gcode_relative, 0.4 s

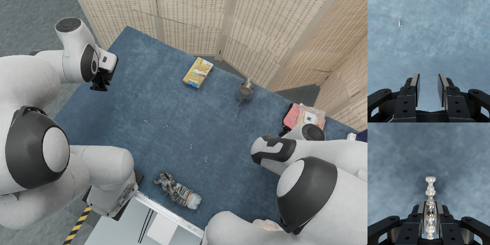R 383 -290 49, 1 0 -100, -48 88 -1, 11. L 292 452 192, -1 0 -100, -96 -28 1, 22. Camera 24 -47 1021, 31 16 -94, 46 -89 0

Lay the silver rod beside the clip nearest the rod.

T1 G91 G1 X-1.9 Y58.5 Z5.8 A0.2 B-0.2 C7.7 S0.0
T2 G91 G1 X-36.3 Y23.0 Z39.8 A0.0 B-0.1 C-0.1 S22.4
